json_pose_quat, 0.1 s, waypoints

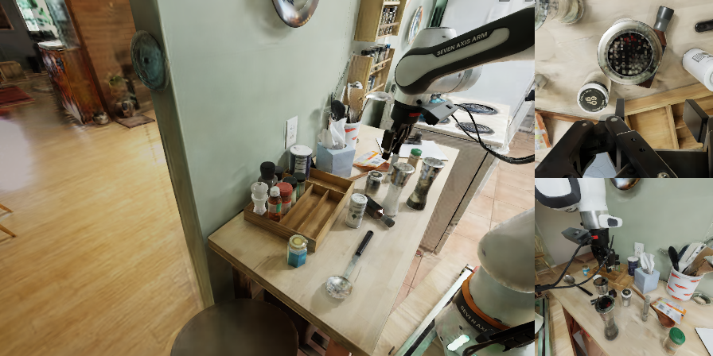R 386 -171 228, 3 2 -100, -9 100 2, 58. Camera 37 566 629, 66 -49 -57, -59 -81 0
{"arm": {"position": [0.386, -0.171, 0.228], "rotation": [0.016, -0.042, 0.999, 0.009], "gripper": 0.058}}

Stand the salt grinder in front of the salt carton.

{"arm": {"position": [0.367, -0.184, 0.234], "rotation": [0.006, -0.049, 0.999, 0.003], "gripper": 0.088}}
